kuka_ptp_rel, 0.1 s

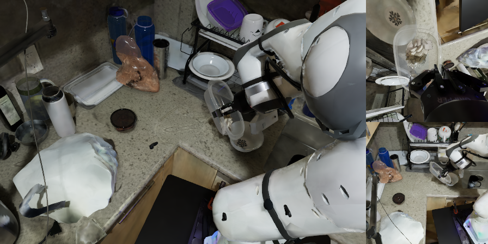R joints 28 -15 -13 -160 63 149 -98, 380 177 196, 14 57 -81, -85 48 20, 14. Camera -264 151 855, 64 14 -76, 32 -94 9

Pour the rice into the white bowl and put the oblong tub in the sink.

PTP_REL {A1 -0.56, A2 0.42, A3 -1.79, A4 0.37, A5 0.77, A6 -2.67, A7 -2.09}
GRIP(0.0)
